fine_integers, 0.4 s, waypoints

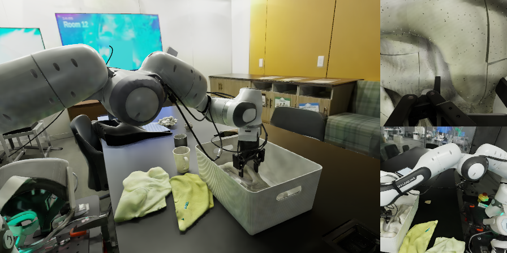R 767 180 61, 0 0 -100, 100 1 0, 70. Camera 271 -438 517, 36 88 -30, 92 -39 -6
76691,17985,6123,22071,22311,-51,7038

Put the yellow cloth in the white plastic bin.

76614,18256,6735,22067,22402,-88,6994
